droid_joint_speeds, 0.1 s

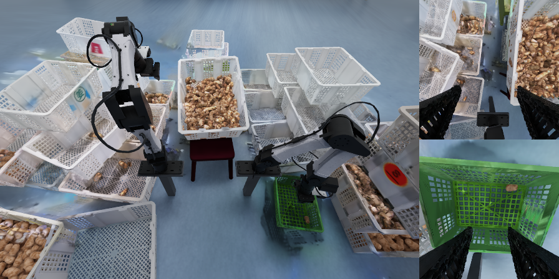R joints -108 126 32 14 -2 -13, -78 -475 154, -2 -16 -99, -100 10 1, 59. L joints 13 78 100 -85 7 10, 276 275 619, 47 -2 -88, 1 -100 2, 94. Camera -404 7 1039, 62 -1 -78, 0 -100 1

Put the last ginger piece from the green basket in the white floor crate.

[-0.32, 0.51, 0.23, 0.48, -0.15, -0.14, 0.37, 0.00, 0.00, 0.00, 0.00, 0.00, 0.00, 0.00]
